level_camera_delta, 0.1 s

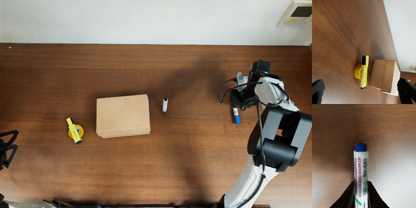R 343 805 381, -2 99 17, 100 2 -1, 14. L -475 711 196, 36 49 79, 41 -84 34, 85. Camera 835, 1 90 43, 100 -1 0

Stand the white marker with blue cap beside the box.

R489485470505513498486 L500500500500500500501
